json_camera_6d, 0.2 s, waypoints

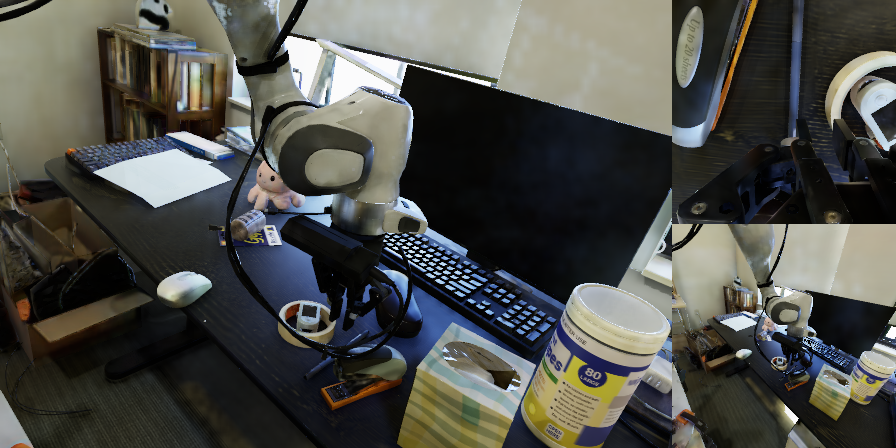R 10 146 692, -15 89 44, -77 -38 51, 23. Camera 483, 15 -89 -43
{"arm": {"position": [0.010, 0.146, 0.692], "rotation": [-0.615, 0.268, -0.741, -0.775, -0.379, 0.506], "gripper": 0.023}}

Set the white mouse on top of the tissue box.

{"arm": {"position": [-0.048, 0.114, 0.685], "rotation": [-0.581, 0.270, -0.768, -0.801, -0.359, 0.479], "gripper": 0.027}}
